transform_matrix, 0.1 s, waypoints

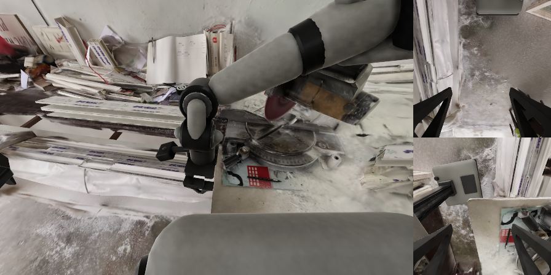R 289 71 86, 0 0 -100, 99 -16 0, 87. L 183 480 172, 0 0 -100, -100 1 0, 87. Base. Camera 63 61 468, 70 0 -72, -1 -100 -1
right matrix: 0.160 0.987 -0.005 0.289 0.987 -0.160 0.000 0.071 -0.001 -0.005 -1.000 0.086; gripper: 0.087
left matrix: -0.013 -1.000 -0.001 0.183 -1.000 0.013 -0.001 0.480 0.001 0.001 -1.000 0.172; gripper: 0.087
base: 0.000 0.000 0.000

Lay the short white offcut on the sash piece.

right matrix: 0.170 0.985 -0.009 0.289 0.985 -0.170 0.000 0.071 -0.002 -0.009 -1.000 0.085; gripper: 0.088
left matrix: -0.005 -1.000 0.006 0.184 -1.000 0.005 -0.003 0.481 0.003 -0.006 -1.000 0.173; gripper: 0.088
base: -0.010 -0.028 0.014
